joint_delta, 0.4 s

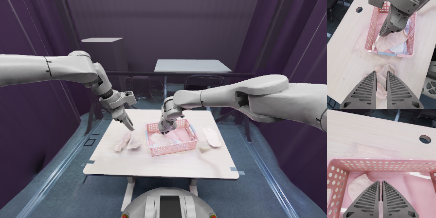R joints 11 -11 -111 -63 131 -26 -40, 521 25 34, 46 11 -88, 23 -97 0, 8. L joints -28 60 105 -104 -47 52 -39, 430 206 164, 23 -24 -94, -92 -37 -13, 28. Base. Camera -121 25 641, 84 1 -55, 1 -100 0

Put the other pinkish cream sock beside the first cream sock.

R561432568403549442425492 L491493505501512487482501 B500500500
